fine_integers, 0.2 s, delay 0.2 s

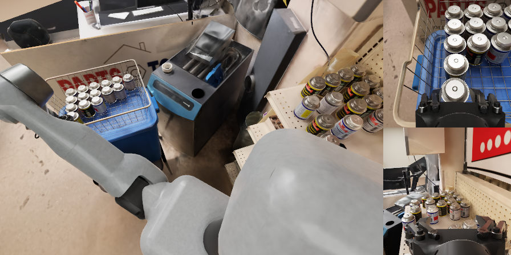R 295 -568 282, 84 48 -27, 49 -87 -1, 89. L 95 846 -147, 25 38 -89, 78 -62 -5, 57. Camera -26 53 700, 42 24 -87, 50 -87 0
29490,-56836,28152,-22026,-5772,-16750,8940,9455,84576,-14699,-25654,-12180,-5827,5657

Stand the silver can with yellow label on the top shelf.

29490,-56836,28152,-22026,-5772,-16750,8940,9680,85041,-16652,-25633,-12153,-5824,5776
